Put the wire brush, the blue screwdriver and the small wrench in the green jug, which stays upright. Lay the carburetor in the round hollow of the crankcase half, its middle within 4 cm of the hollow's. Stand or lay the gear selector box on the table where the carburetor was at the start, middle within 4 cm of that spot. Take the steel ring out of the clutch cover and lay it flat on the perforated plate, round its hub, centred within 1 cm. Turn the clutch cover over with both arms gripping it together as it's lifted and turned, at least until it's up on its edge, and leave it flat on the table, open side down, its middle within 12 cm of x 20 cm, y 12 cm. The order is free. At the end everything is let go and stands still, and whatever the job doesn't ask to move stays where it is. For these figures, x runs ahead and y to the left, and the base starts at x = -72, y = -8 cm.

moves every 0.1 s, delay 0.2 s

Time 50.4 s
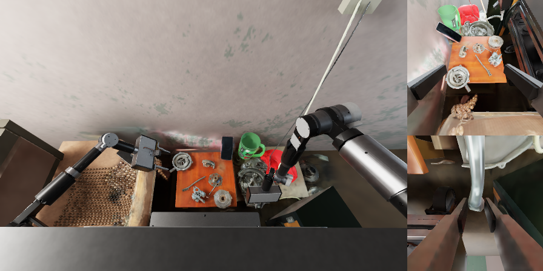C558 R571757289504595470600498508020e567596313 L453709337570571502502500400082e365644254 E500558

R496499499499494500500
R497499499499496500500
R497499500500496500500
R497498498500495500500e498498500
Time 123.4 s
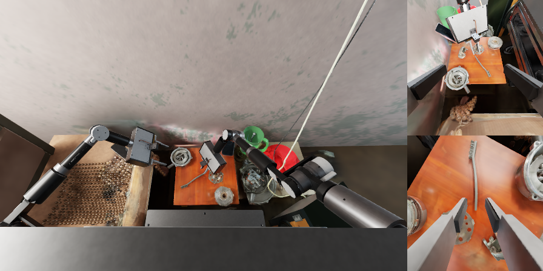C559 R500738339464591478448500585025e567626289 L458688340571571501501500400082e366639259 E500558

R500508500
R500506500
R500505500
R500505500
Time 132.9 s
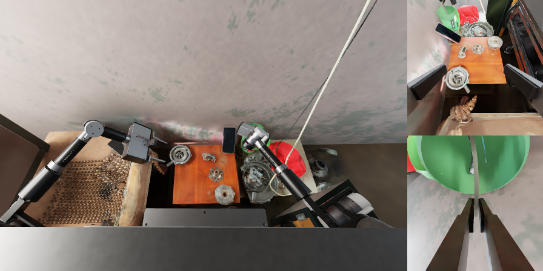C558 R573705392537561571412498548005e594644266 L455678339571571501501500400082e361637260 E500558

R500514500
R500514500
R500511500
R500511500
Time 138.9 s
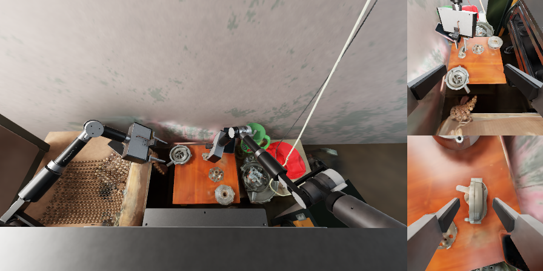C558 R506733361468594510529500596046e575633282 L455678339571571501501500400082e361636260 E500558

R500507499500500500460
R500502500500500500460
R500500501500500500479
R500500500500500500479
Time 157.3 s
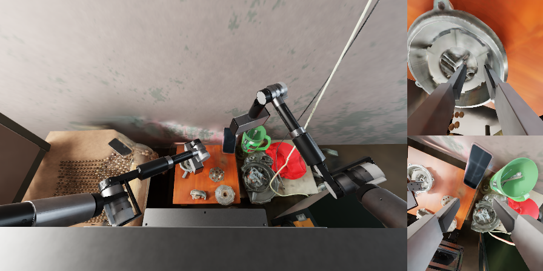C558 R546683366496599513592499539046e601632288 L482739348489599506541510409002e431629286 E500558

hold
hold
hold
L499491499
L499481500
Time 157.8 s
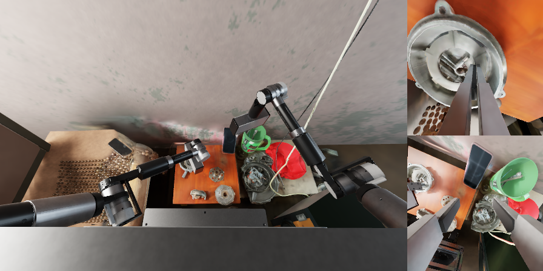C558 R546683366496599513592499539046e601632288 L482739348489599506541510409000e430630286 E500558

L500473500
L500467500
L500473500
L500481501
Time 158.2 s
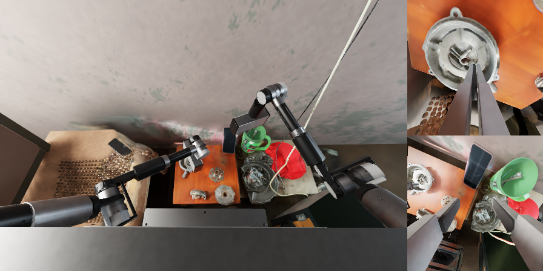C558 R546683366496599513592499539046e601632288 L481728347488599505542510410000e427632284 E500558

L501490501
L501498500
hold
hold
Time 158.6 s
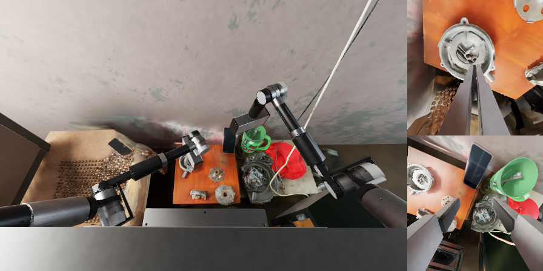C558 R546683366496599513592499539046e601632288 L481723347489599506542510410000e424633284 E500558

L499502500499505500525
L498503500499510500525
L497504500499514500508
L496504500498516500500
L496504500498516501500
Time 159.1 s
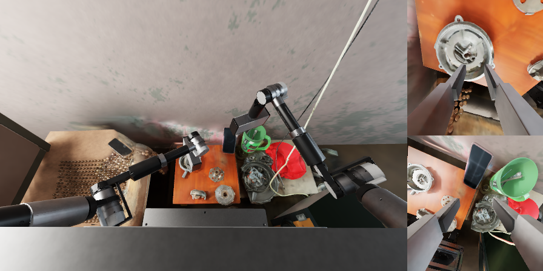C558 R546683366496599513592499539046e601632288 L480725346489599505529508405025e423633284 E500558

L496504500499516501500
L496504500499516500500
L496505500498516500500
L496505500498516501500e500503496
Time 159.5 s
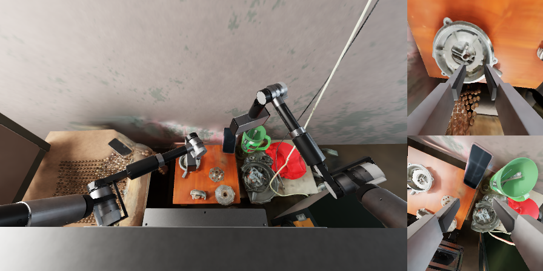C558 R546683366496599513592499539046e601632288 L479726346490599505505506400025e420633286 E500558

L496504500499514501500e501504494
L499503498499509500500
L499503499499509500500
L498504500499512500500
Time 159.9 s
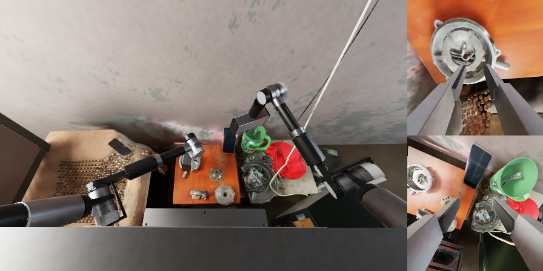C558 R546683366496599513592499539046e601632288 L478727347490599506485504401025e419633285 E500558

L497503500499511500500
L497503500499510500500e502503495
L498503500499511500500e503504494
L499504498498510500500
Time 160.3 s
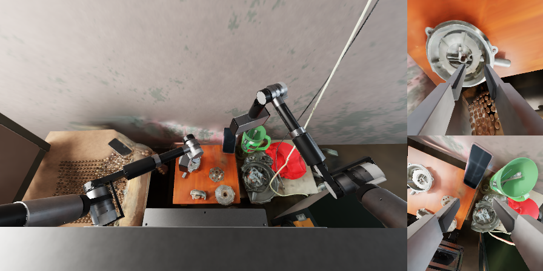C558 R546683366496599513592499539046e601632288 L477729346491599506470503405025e418633286 E500558

L498503500499511501500
L497504499499511501500
L497503500499510500500
L498502500499509500500e501503495
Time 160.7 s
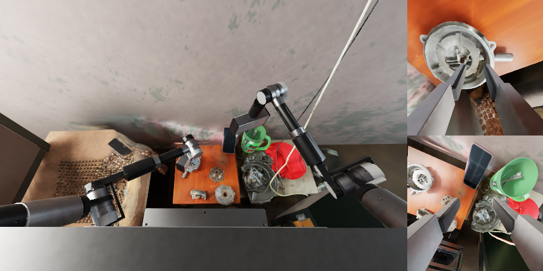C558 R546683366496599513592499539046e601632288 L476730346491599505453500412025e418634285 E500558

L498503500499509500500e503503494
L501502499499505500500
hold
hold
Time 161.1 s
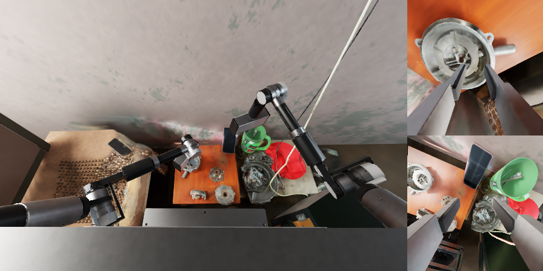C558 R546683366496599513592499539046e601632288 L475731346491599505443499418025e417634284 E500558

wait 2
L500502500
L500504500
L500504500500501500500
L500504500
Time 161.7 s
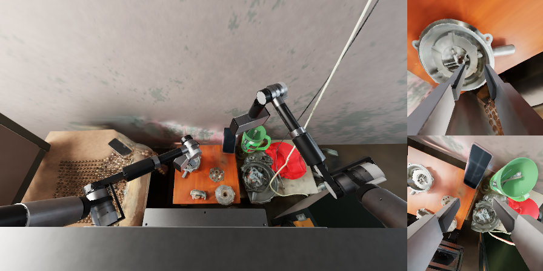C558 R546683366496599513592499539046e601632288 L475732346491599505443499418025e418634284 E500558

L500505500500502500500
L500504501
L499504501e504502496
L500504500500501500500e504503495
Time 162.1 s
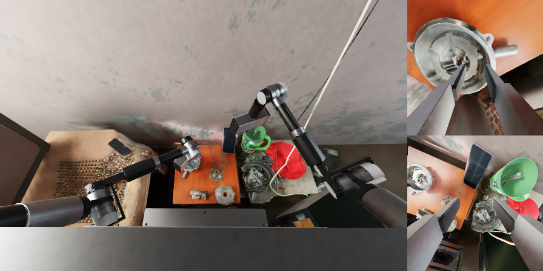C558 R546683366496599513592499539046e601632288 L475733346491599505441499419025e418634284 E500558

L501504499
L500505500500501500500
L500505500
L500504500500502500500
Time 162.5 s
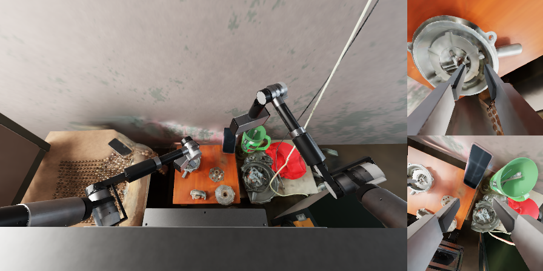C558 R546683366496599513592499539046e601632288 L475735347491599506440499420025e419634284 E500558

L500504500
L500504500
L500504500
L500504500
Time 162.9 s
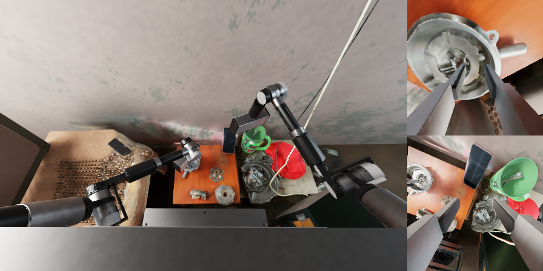C558 R546683366496599513592499539046e601632288 L475737346492599506439499421025e420634284 E500558

L500504500
L500504500500501500500
L500503501
L500504500
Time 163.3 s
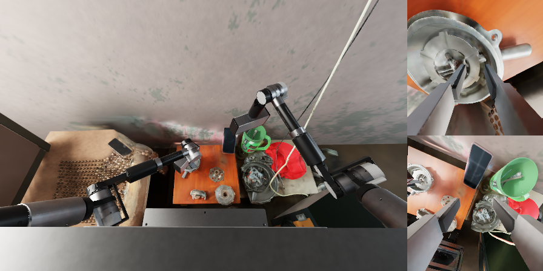C558 R546683366496599513592499539046e601632288 L475738346492599506438499421025e420634284 E500558

L500504500
L500500500
L500500500
hold
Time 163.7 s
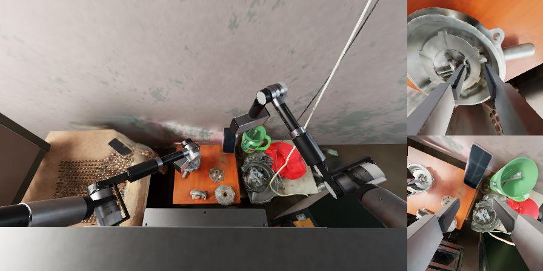C558 R546683366496599513592499539046e601632288 L475739347492599506438500421025e421633284 E500558

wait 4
L500501501
L500502501500501500475
L500501500500501500475
L500500500500500500484
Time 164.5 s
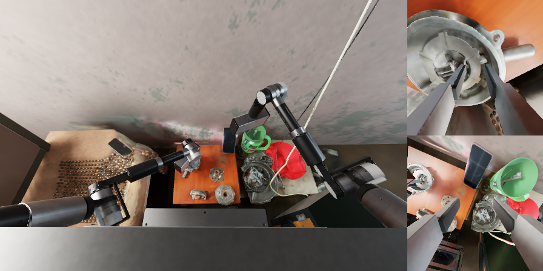C558 R546683366496599513592499539046e601632288 L475739347492599506438500422017e421633284 E500558

L500501500500500500484
L500501499500500500484
L500490499
L500481500
L501472501
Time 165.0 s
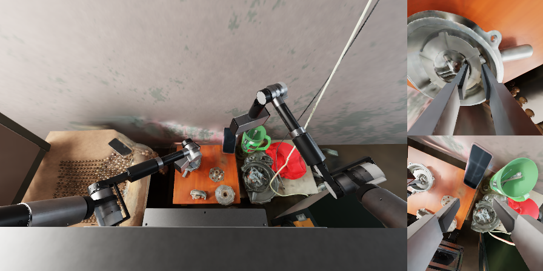C558 R546683366496599513592499539046e601632288 L475738347492599506438500422017e421634284 E500558

L501467500
L500473501
L500480501
L500490500
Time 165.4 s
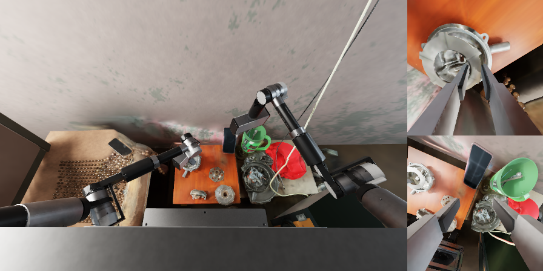C558 R546683366496599513592499539046e601632288 L475725347492599506437500422017e417635283 E500558

L501498500
hold
hold
hold
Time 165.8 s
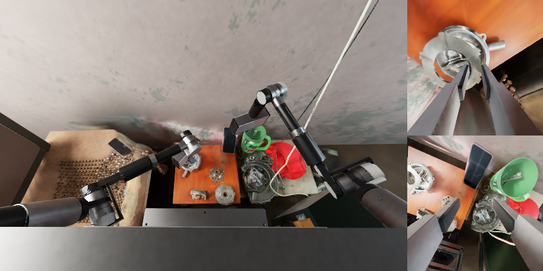C558 R546683366496599513592499539046e601632288 L475723347492599506437500422017e418635283 E500558

L510504497500503499490e505501498
L535511487499511497490e522499495
L562516475497520495490e540496492
L576516467496524494490e550492491
L571511468497522494490e546490491
L547505477499515496490e530493493
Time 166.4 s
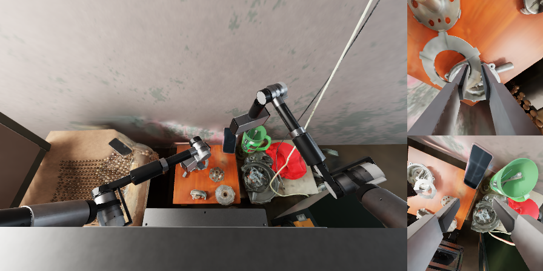C559 R548685363495599513592499539046e604634285 L499731335499600504420502440017e430636278 E500558

L518501491500505499490e510498497
L504501498
hold
hold
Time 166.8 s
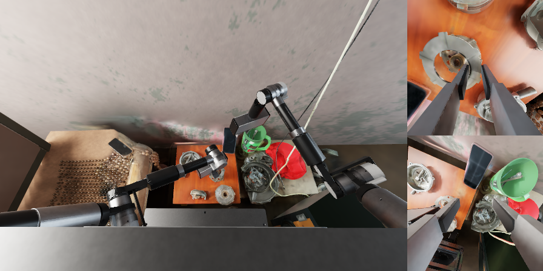C558 R546683366496599513592499539046e601632288 L509730332503600503413504451017e438631279 E500558

hold
L500502500
L500503499
L500504499
L501504500
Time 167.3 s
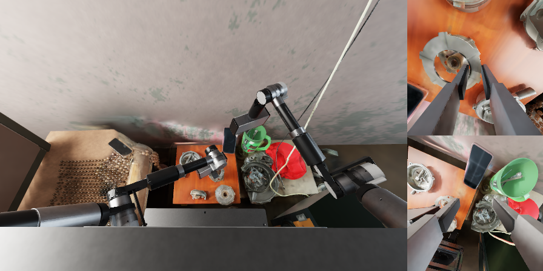C558 R546683366496599513592499539046e601632288 L509731332503600503413504451017e438631279 E500558

L500504500
L500504500
L501505500
L501504500
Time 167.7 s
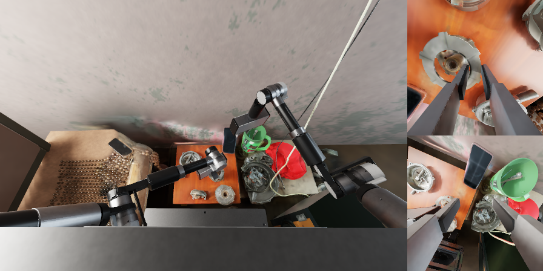C558 R546683366496599513592499539046e601632288 L509733331503600502413504451017e438631279 E500558

L500504499
L500504499
L500504500
L501504500
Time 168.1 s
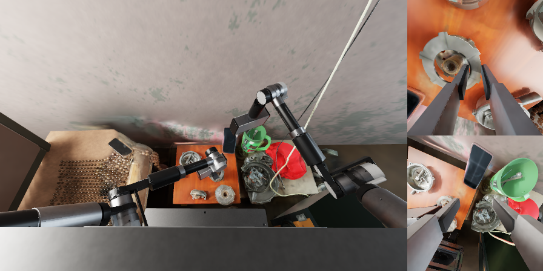C558 R546683366496599513592499539046e601632288 L509735331503600503413504452017e439630279 E500558

L501504500
L500504500
L500504500
L500504500
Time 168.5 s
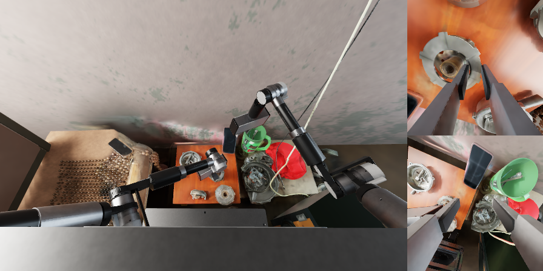C558 R546683366496599513592499539046e601632288 L509736331503600503413504451017e440630280 E500558

L500504500
L500504500
L500504501
L500504500
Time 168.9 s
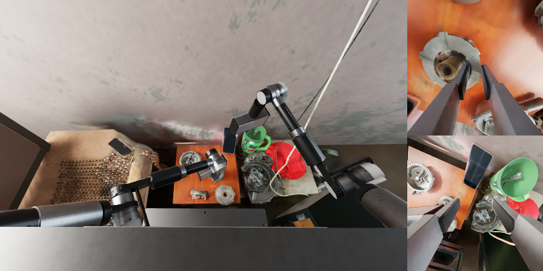C558 R546683366496599513592499539046e601632288 L509738331503600503413504451017e440629281 E500558

L500504500
L500504500
L499504501
L500504500
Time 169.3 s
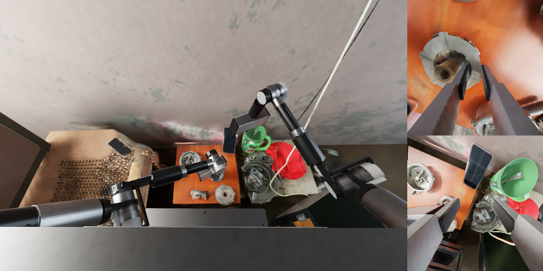C558 R546683366496599513592499539046e601632288 L509740331503600503413504451017e441628282 E500558

L500504501
L499504501
L499503501
L500503500
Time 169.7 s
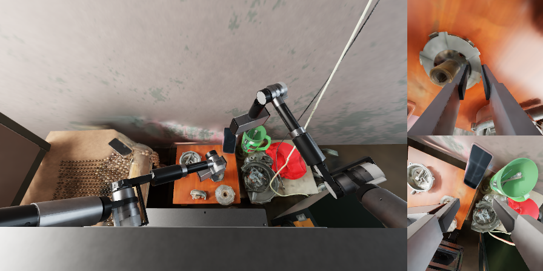C558 R546683366496599513592499539046e601632288 L509741331503600503413504451017e441626284 E500558

L500503501
L500503501
L499504501
L500500500
